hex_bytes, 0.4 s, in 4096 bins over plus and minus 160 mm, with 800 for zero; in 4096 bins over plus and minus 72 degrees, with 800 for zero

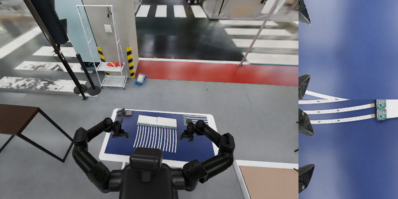R 329 1238 517, 0 100 0, 98 0 -18, 59. L -294 1247 541, 0 100 0, 100 0 -3, 95. Camera 1308, -1 76 65, 100 2 0

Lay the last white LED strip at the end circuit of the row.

81F88E7D78008008005D8800800800800800800000
